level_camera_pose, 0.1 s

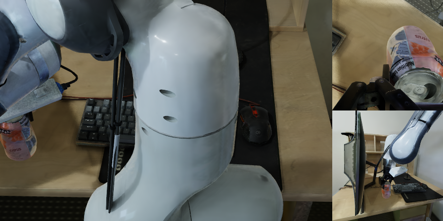R -314 827 777, -8 99 14, -87 0 -50, 65. Camera 985, 0 71 70, 100 0 0
R422707444492599514413500450065

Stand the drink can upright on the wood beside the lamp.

R423706445492599514413500451065
